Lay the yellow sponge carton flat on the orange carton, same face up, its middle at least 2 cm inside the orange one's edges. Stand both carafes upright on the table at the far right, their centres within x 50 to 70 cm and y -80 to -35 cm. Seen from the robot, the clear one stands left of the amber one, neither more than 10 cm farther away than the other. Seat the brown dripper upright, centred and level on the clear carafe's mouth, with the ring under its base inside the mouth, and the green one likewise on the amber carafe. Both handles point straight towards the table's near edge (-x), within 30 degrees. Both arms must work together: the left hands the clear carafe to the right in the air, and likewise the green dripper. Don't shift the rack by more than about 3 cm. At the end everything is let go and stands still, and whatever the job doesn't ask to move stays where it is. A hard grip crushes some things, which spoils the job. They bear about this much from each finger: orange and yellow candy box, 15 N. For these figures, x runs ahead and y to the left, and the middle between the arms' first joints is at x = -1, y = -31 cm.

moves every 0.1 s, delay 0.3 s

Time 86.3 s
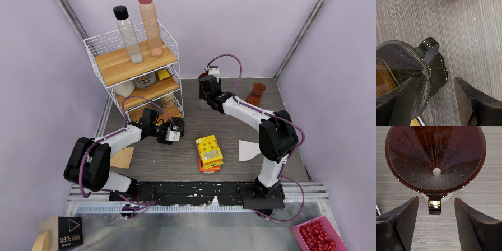C560 R526672399499548587600499502050 L481698348572567517485540409049

R505436478502501507500 L502498503
R512446466500501511500 L502499502
R517459459497501515500 L501499502
R515475462496501515500
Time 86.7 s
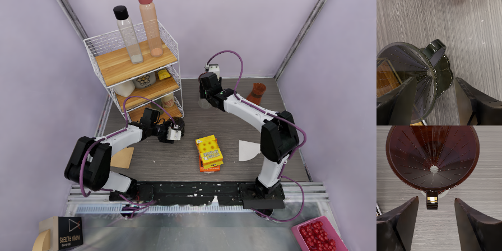C560 R527665396500551586600498502050 L481697349573566520487541410049

R518492461493501516500 L500500500500500500460
R521501461491501516500 L500500500500500500460
R522505461490501517500 L500500500500500500460
R522500459490501518500 L500500500500500500488
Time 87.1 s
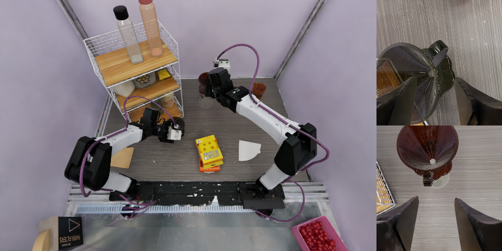C560 R532654385494551586600509502050 L481697350573566520487542410040

R519495458491501520500 L500500499500500500493
R517497460492500519500 L500501499499500500493
R518500458491500519500 L500501499499500500493
R518502457490500519500
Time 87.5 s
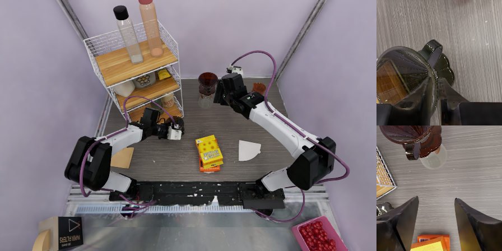C560 R540656374488559580598522498050 L482697350573565521487543411007

R512501465492500516500
R507500472493499513500
R502500478494498511500
R500502485495499509500 L500496498
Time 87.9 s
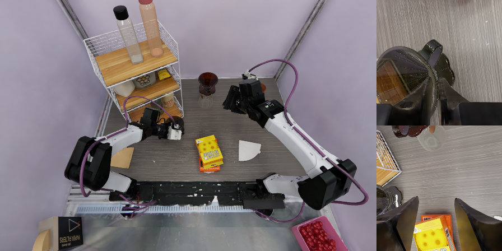C560 R548656363481563576593535494050 L482697350573565521487543411007

R500502489497500507500 L500491498
R498499493499500505500 L502479499499501500493
R497497495500499504500 L505467499
R498496497500500504500 L517458500500505500493
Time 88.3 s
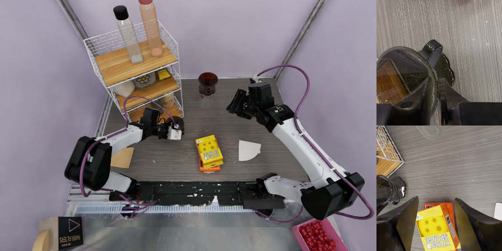C560 R550657358477565573591541492050 L482697350573565521487543411007

R498496497500500503500 L528452503503508499493
R499497498 L529455506505508498493
R499498499 L532462506504508498493
L533471506502509499493
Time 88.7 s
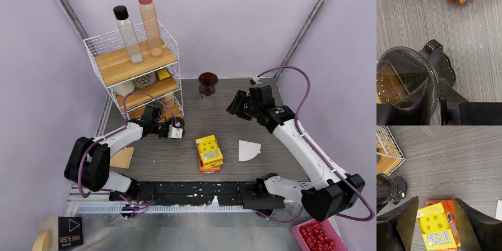C560 R549657357475565572590543493050 L485691349572567515483539409007

L540473507501510500493
L530476507502508499493
L531473507504508499493
L531472506504509498493
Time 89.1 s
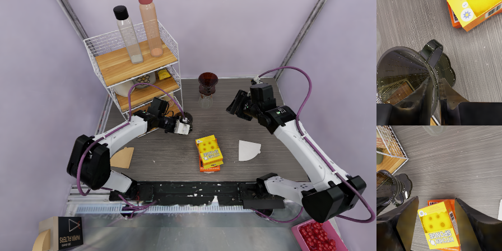C560 R549656357474564572589544493050 L494684350574567510476539411007

L540468508504511498493
L533472507504510498493
L533473505504510498493
L533472504504511498493
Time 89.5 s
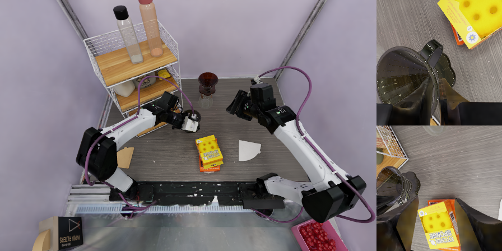C560 R549656357474564572589544493050 L505679351574567502468538413007

L538469505504512497493
L533472503504511496493
L527475501503510496493
L522476500503509496493
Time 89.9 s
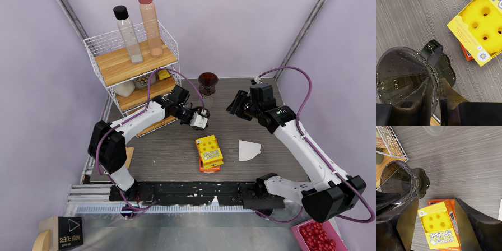C560 R549656357474564572589544493050 L516674353573568496460538416007

L523475501503510496493
L523475499503510495493
L520477498503509495493
L516479498503508495493
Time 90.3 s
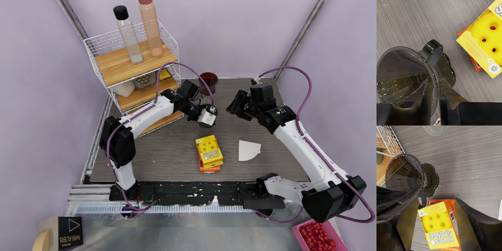C560 R549656357474564572589544493050 L522672354572569492455538419007

L512480498503506495493
L512479499503506495493
L513479499503506495493
L515478500503507494493
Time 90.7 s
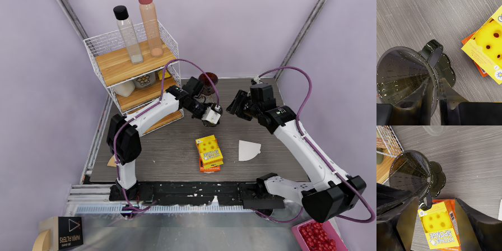C560 R549656357474564572589544493050 L526670354572569489452537421007

L516479500503507494493
L512481499503506495493
L509481498503505495493
L507482498503505495493
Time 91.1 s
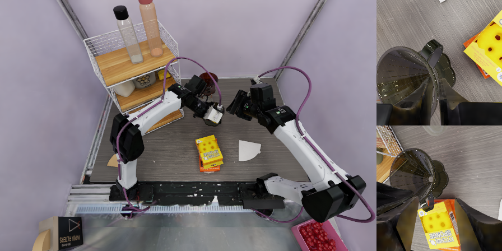C560 R549656357474564572589544492050 L528669354571569487450537422007

L506481499503505494493
L507481500504504494493
L507481500504504494493
L506483500504504494493
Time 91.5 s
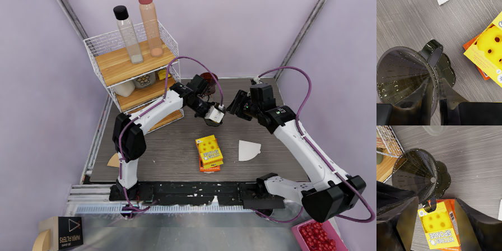C560 R549656357474564572589544492050 L529669354571569486449536422007

L505486500503503495493
L503491500502502497493
L501494500
L500495501
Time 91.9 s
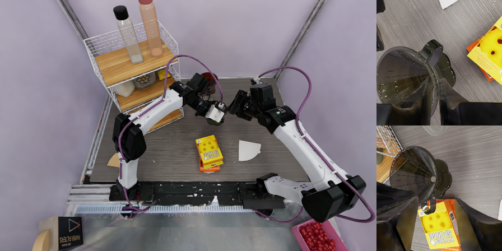C560 R549656357474564572589544492050 L530666354573567485448540425007

L500497500
L499497501
L499498501
L499497501
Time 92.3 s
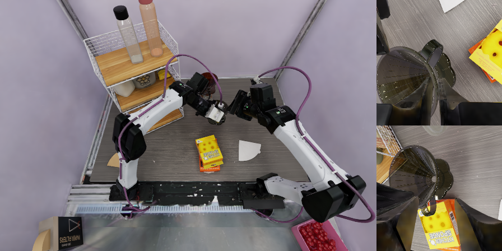C560 R549656357474564572589544492050 L531665354573566485447541425007

L500498500
L499498501
L500498501
L500498501
L499498500
L500498500
L500498500
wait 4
L499502500
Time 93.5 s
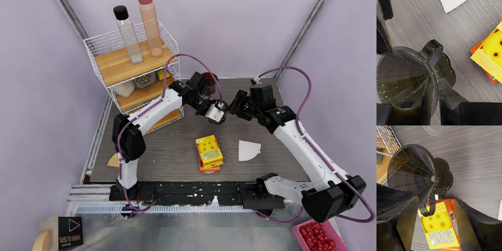C560 R549656357474564572589544492050 L531664354574566485448542426007

R500499501500498500500 L499502500
R501498502499495500500
R501497508498490500500
R501496512497485500500
R494499518498484500500
R489505518499485500500
R486508515500488500500
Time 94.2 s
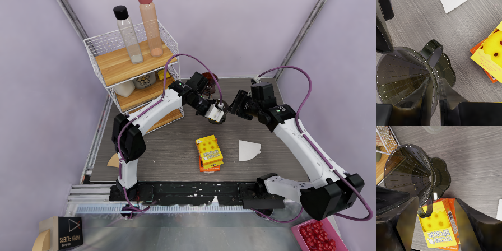C560 R550657359472567569590544494050 L531664354574566485448542426007

R486505515502491501500
R488499516505494501500
R489495516506496501500
R490495514506497501500
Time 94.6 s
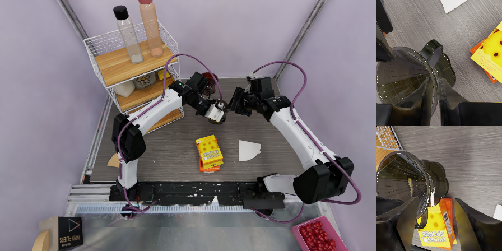C560 R549663363466572561590543500050 L531664354574566485448542426007

R490495513506497501500
R490496512506497501500
R491495509505497501500
R491497508504497501500
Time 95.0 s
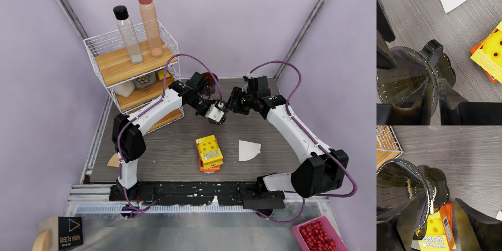C560 R548665366465571561590543501050 L531664354574566485448542426007

R491499508504497501500
R492498507504497500500
R492497505503497500500
R493497503503497500500
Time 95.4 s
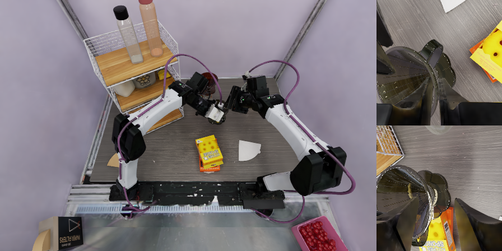C560 R547665368465570563590544502050 L531665354574566485448542426007

R493496502503497500500
R494495502503498500500
R494495502503498500500
R495496502503498500500
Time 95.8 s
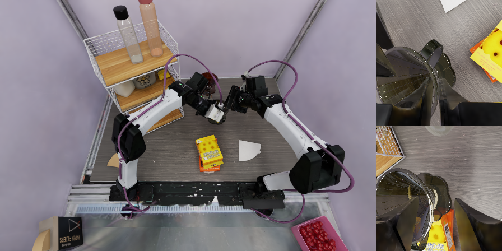C560 R546666369465569563590544502050 L531665354574566485448542426007

R497496502
R500497502502499500460
R500498501501500500460
R500499500500500500460
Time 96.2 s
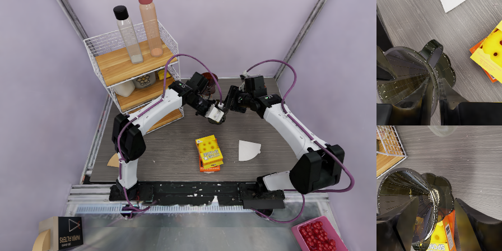C560 R545665369463568563590544505050 L531665354574566485448542426007

R500499500500500500488
R500500499500500500493
R501499500500500500493
R500499500500500500493
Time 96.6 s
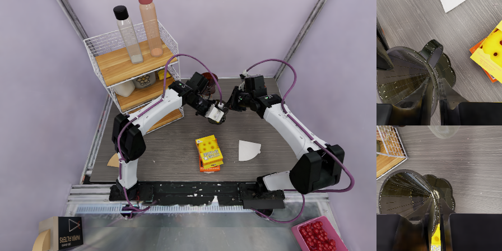C560 R545665370463568564590544506008 L531665354574566485448542426007

R500499500
R500499500
R500499500
R500500500
R500500500 L500500500500500500540
R500500500 L500500500500500500540
R500499500500501501495 L500500499499500500538
R500499500500501501495 L500500499499500500506
R500499500500501501495
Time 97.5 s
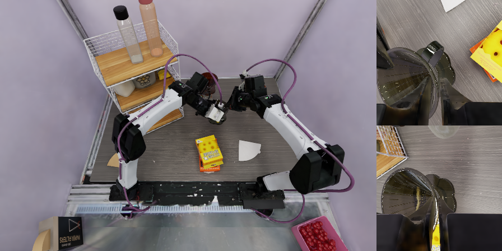C560 R545665370463568564590543506007 L531665354574566486448542426027

hold
hold
hold
hold
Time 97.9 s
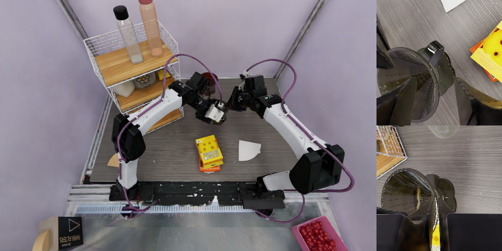C560 R545665370463568564590544506007 L531664354574566486448542426049

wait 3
L498495500
L495489501
R504500494 L489475502
R507501489 L486462502
